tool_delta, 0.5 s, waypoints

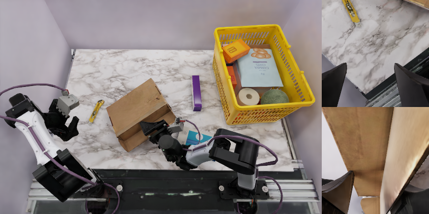R -64 878 384, -43 19 88, 37 93 -1, 50. L -362 802 348, 39 81 45, 75 0 -66, 80. Camera 983, 0 88 48, 100 0 0

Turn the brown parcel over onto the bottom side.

R499426469521503516460 L503502499499502501501
